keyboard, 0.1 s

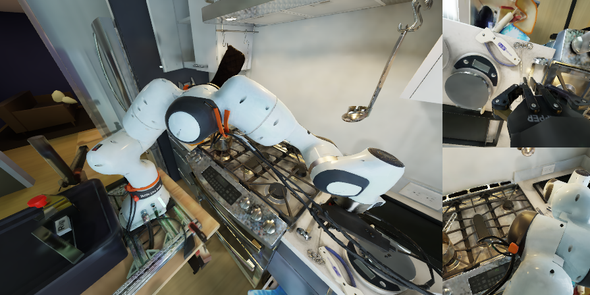R 368 562 255, -3 100 1, -78 -3 62, 16. Camera 639, -2 58 82, 100 3 0

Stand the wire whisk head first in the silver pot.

-
